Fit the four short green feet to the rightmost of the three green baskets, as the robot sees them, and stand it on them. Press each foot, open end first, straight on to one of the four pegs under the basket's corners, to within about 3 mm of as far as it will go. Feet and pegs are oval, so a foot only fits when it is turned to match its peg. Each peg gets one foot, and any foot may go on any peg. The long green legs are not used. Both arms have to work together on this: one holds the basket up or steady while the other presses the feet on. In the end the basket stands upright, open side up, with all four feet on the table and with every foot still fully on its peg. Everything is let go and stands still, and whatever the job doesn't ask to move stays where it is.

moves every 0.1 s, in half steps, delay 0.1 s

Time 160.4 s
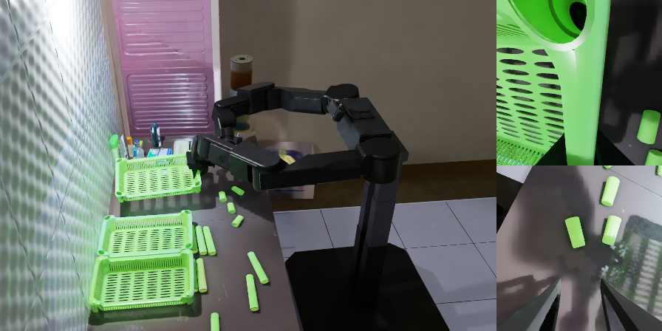C535 R483788663512586451412486455042e518742745 L451785645474595518595523520012e516730582

R490500454518496486500 L493428493537506509490
R488502454520498488500 L489432476537504507490
R488504454521498491500 L489434460539504507490
R486502450521502495500 L491442442539502507490
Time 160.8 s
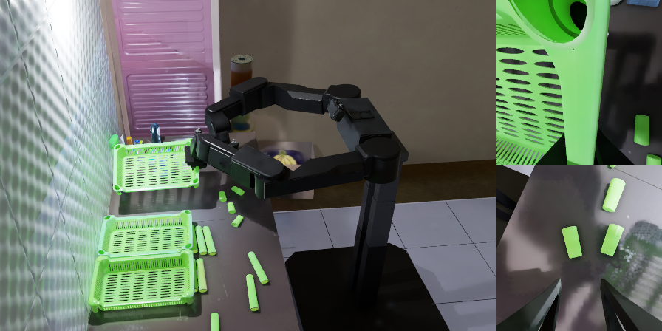C535 R482788656520591463413500451042e511732732 L450774645472585544596521520012e519731571

R486502450523504497500 L498452437540502505490
R489504454524506499500e480452419 L505464442538502501490
R487506454524508501500 L510470451536502498490
R491508459524512505500 L509470459534502498490
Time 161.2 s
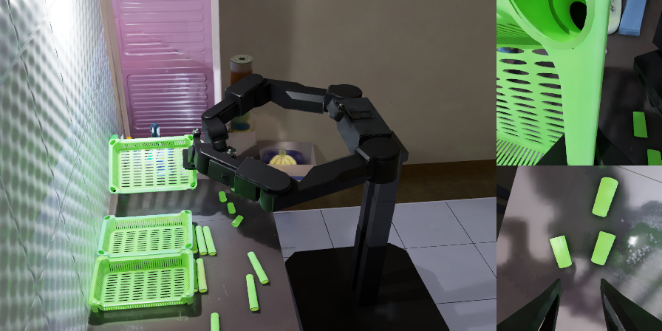C535 R480789648519596478410508456042e507724719 L451766636473570566596516523012e523733559

R491512461523516507500 L509468461532500498490
R500514466521518509500 L507474461529498495490
R504514466519518510500 L507478463523498495490
R515508476511506505500 L501484472514496498490
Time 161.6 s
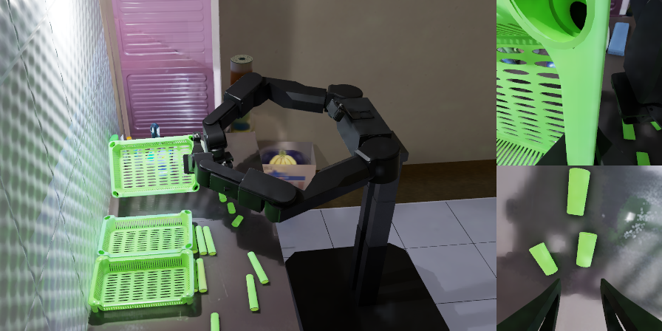C535 R475791644508599491403506475042e506720711 L453762631477557578597507524012e526737553

R517512478509506505500 L499484476512494498490e513518479
R511512479511514509500 L503484476512496498490
R515512480511510509500e499478472 L505484476512496498490
R517512480507502505500e500480470 L503484474511494495490
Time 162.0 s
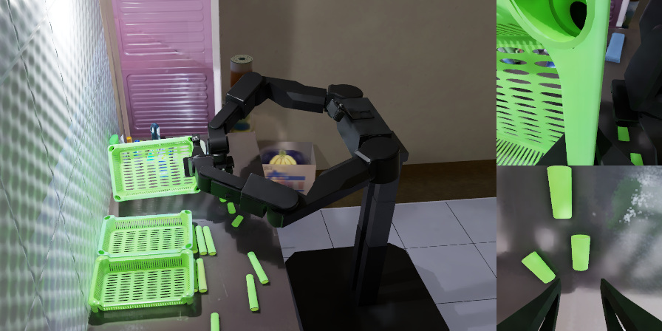C535 R476794643502600497401502486042e505718708 L454761629477552582597502526012e527740550

R514512484506500503500 L505482476509494495490
R512516483504502502500 L505482476509494495490
R514516488 L504486480506496499490
R516512486 L502490484
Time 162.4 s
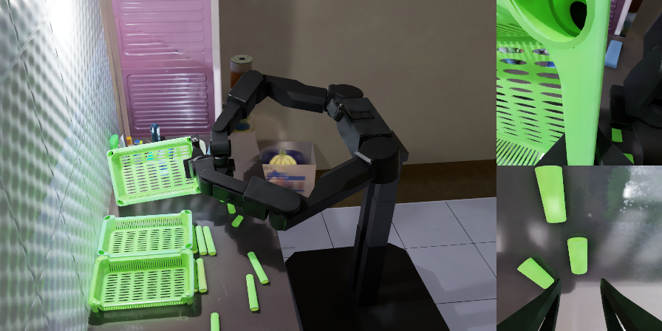C535 R476795642499600500401499489042e506716706 L454759626477550584596497529012e528740548

R514508486 L501492488
R512506485 L501494490
R512506485 L501494488
R512506485 L499492488
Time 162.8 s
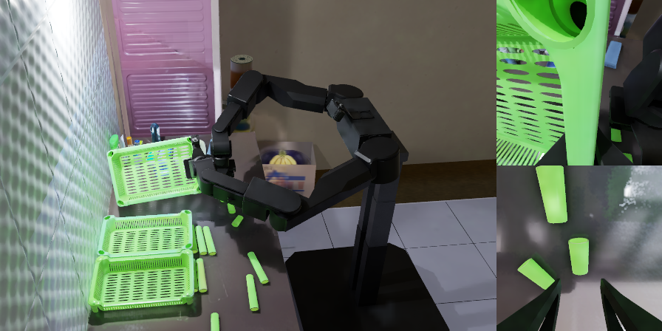C535 R476795642499600500401499489042e506716706 L455758627477549584596497528012e529741547

R509506489 L499494490
R506506497 L499496494
R502504500
hold
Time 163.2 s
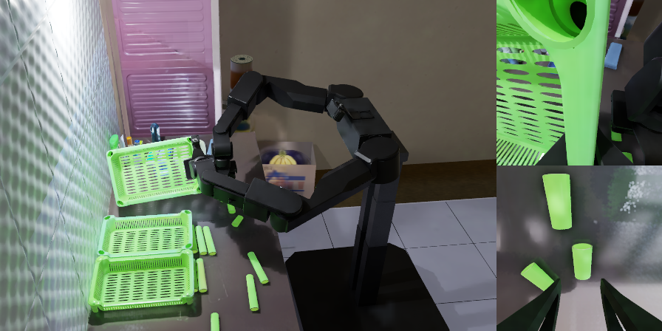C535 R477796641499600500401499487042e505716705 L454758625476548584596497529012e529741546

hold
hold
R497520494500496500500
R491538489500494500500
R493548491
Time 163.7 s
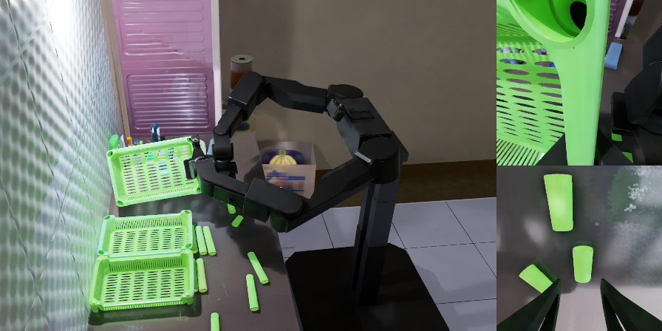C535 R478799639500600500401500483042e505718704 L454758625476548584596497529012e529741546

R488544502
R485528506
R485520506
R488508502
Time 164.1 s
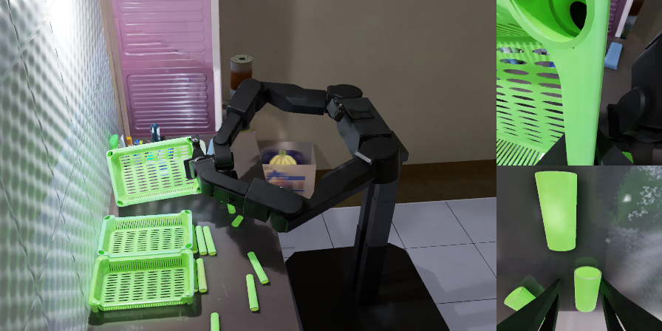C535 R478806639500600500402500483041e504723702 L454758625476548584596498529012e529741546

R488502502
R490504503500502500494
R488504502500504500494
R490504503500504500494
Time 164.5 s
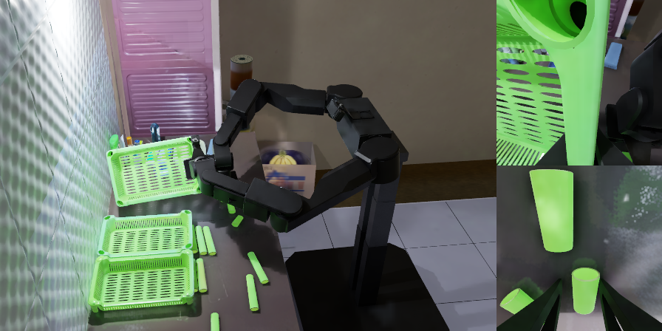C535 R477806639500600500401500483036e504723701 L454758625476548584596498529012e529741546

R492504503
R494504503500502500495
R494504503
R496504503500502500468
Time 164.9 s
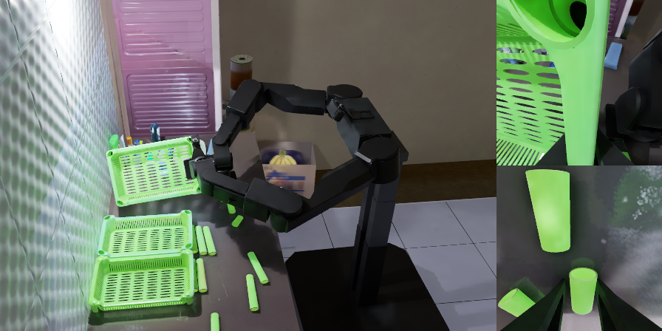C535 R477806639500600500401500483031e504723701 L454758625476548584596498529012e529741546

R496504503500502500470
R497504506502502500477
R497504506502502500477
R497484506500502500477
R495462505
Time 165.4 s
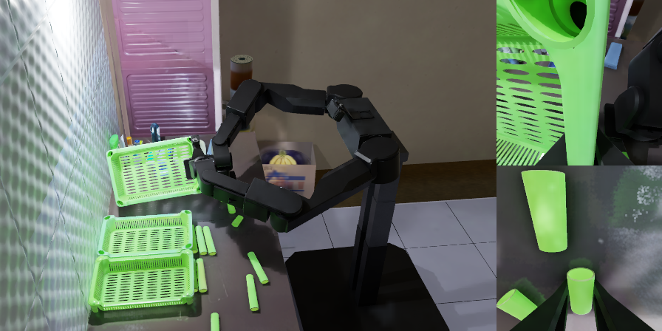C535 R476806639500600500401500484024e504722702 L454758625476548584596498529012e529741546

R489430511491506509490
R478402511481508522490
R475384521476508527490e524452596
R477388521474510529490e526466596
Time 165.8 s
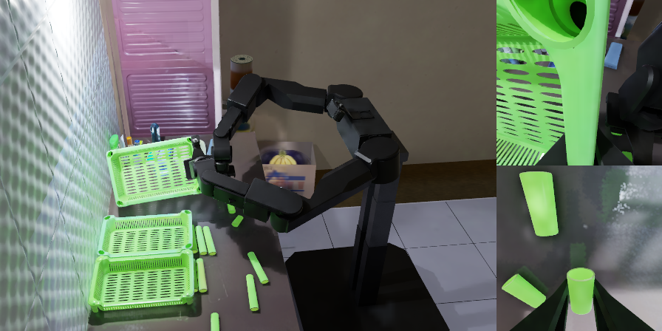C535 R472794641488599493401488491024e506718709 L454758625475548584596498529012e530741546

R484396516470510527490
R483398520475506525490
R473384521474508529490
R467380520474512531490
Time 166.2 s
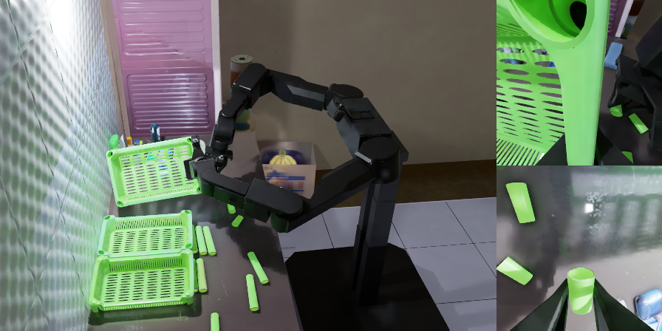C535 R465778645470593479405471504024e510713723 L454758625475548584596498529012e530741546

R469382520474510527490
R468380516476510527490e527486554
R463374507476512529490e521488539
R466374496474512527490
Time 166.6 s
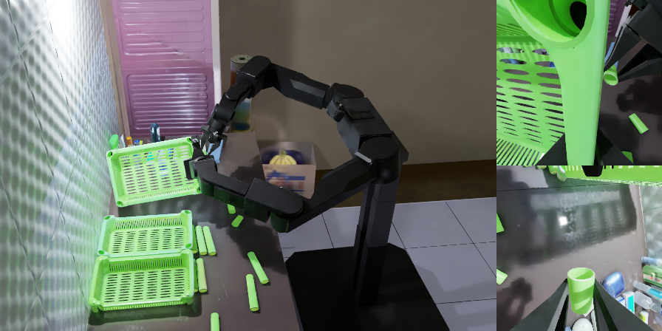C535 R457759648452582469412456519024e514710731 L454758625475548584596498529012e530741546

R476396481483508522490
R482404469486506518490
R490434470493502511490
R496456471497498506490
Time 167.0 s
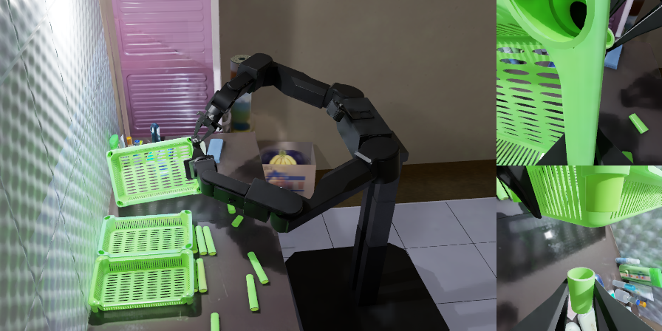C535 R453747645443575466418450528024e515708732 L454758625475548584596498529012e530741546

R496464481
R498464486
R500464488495500505490e500496498
R503466490495498505490
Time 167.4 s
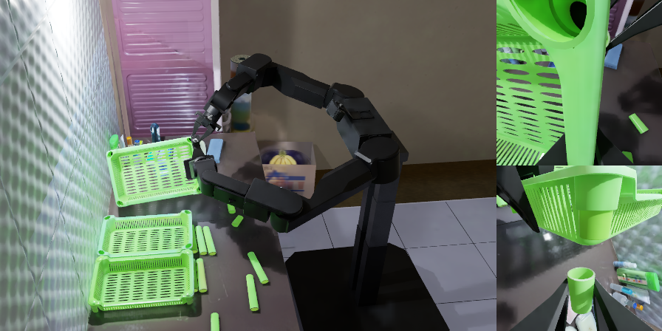C535 R452745642442574466418449528024e514707729 L454758625475548584596498529012e530741546

R503472494
R502484496
R502484498
R502484498
R502484498
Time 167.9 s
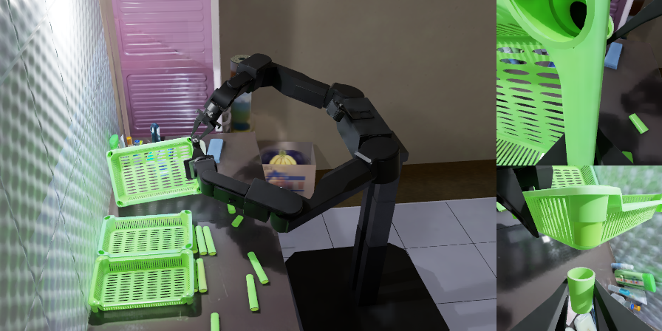C535 R452743642442573465419449528024e514707729 L454758625475548584596498529012e530741546

R502488500
R502492500
R502496500
R500496500
R500496500
R500496500
R500496500
R500496500
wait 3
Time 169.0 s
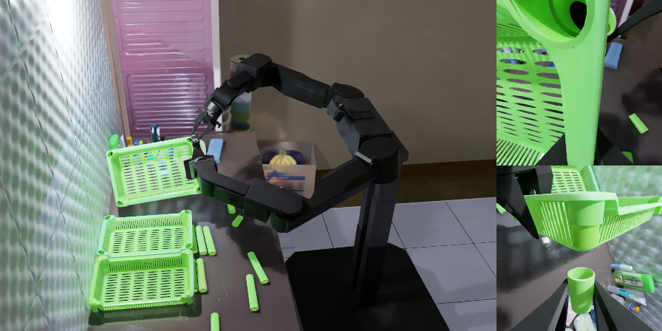C535 R452742642441573464419449528024e515707729 L454758625475548584596498529012e530741546

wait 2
R496500498500500498490
R495500493
R489500489499500496490
R488498482499500494490
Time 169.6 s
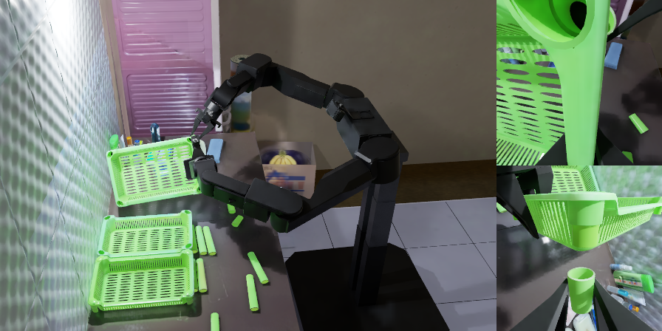C535 R451742641442573465419449527024e514707728 L454758625475548584596498529012e530741546

R492496481
R496492481
R498492482
R498494486
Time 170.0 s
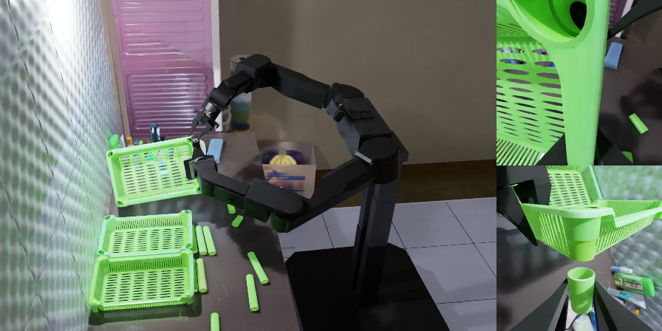C535 R450741639443574464418449527024e513706726 L454758625475548584596498529012e530741546

R500496486
R500496486
R500494488
R499496490
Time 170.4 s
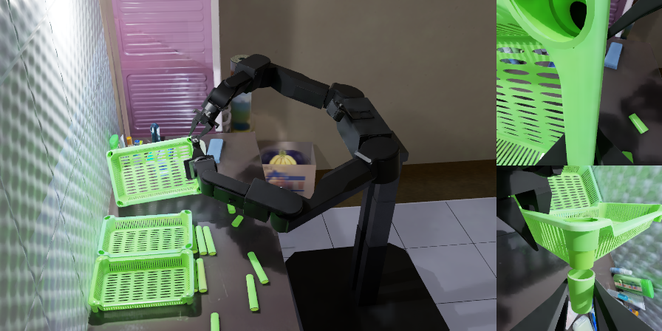C535 R451740637443574464418449527024e513706724 L454758625475548584596498529012e530741546

R499498496
R499500496
R501500494
R499502494
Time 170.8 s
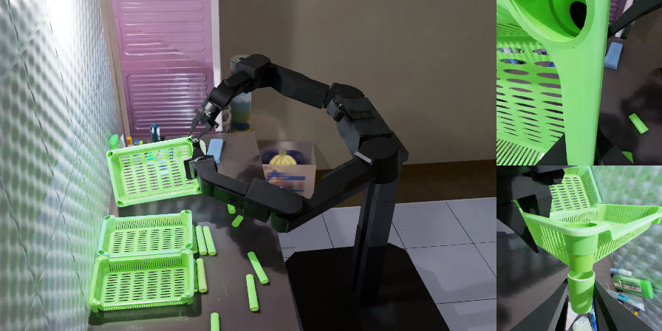C535 R451740637443574464418450527024e513705724 L454758625475548584596498529012e530741546

R499500496
hold
hold
hold
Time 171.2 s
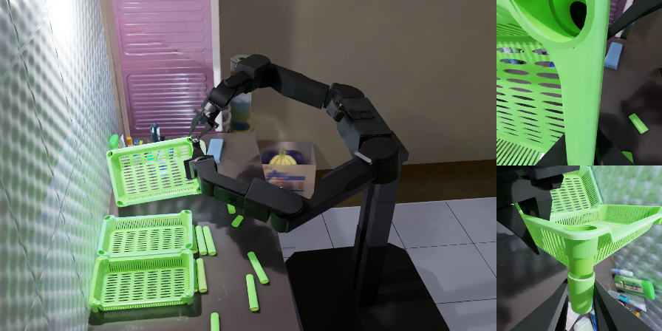C535 R450740636443574464418451528024e513705723 L454758625475548584596498529012e530741546

R500500498
R500500496
R501500494
R501498494
R499494490
R498492486
R500490486
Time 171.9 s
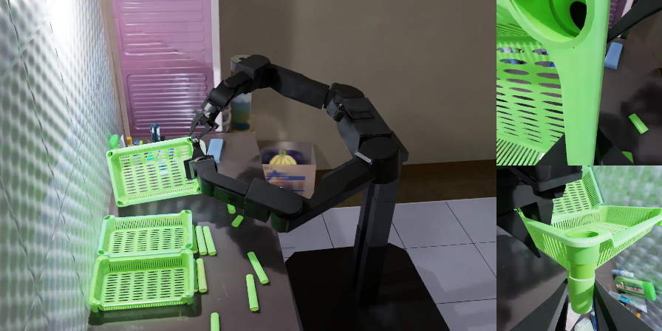C535 R450740634444574464417451528024e512705722 L454758625475548584596498529012e530741546

R501490488
R501492488
R500490486
R500488482
